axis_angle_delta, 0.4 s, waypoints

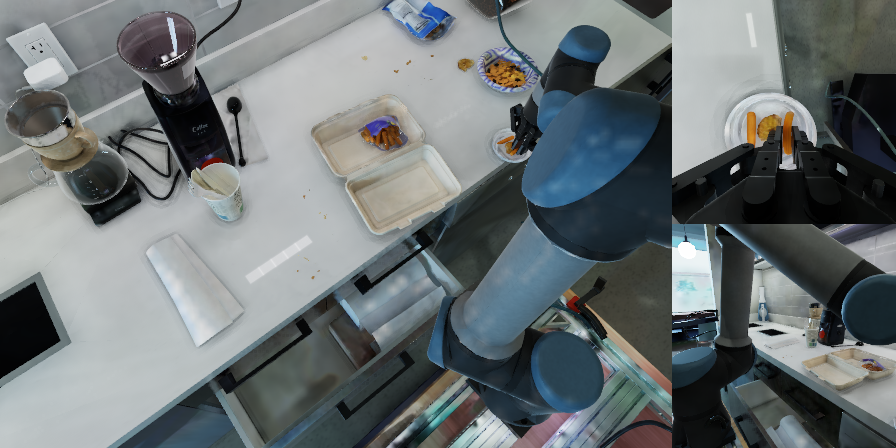R 348 -378 32, 0 0 -100, -98 18 0, 9. Camera 159 336 841, 34 -29 -90, -64 -77 0

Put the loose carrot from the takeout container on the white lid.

position: 0.0 0.2 -0.1; rotation: 0.81 0.58 0.08 0.1; gripper: 0.2
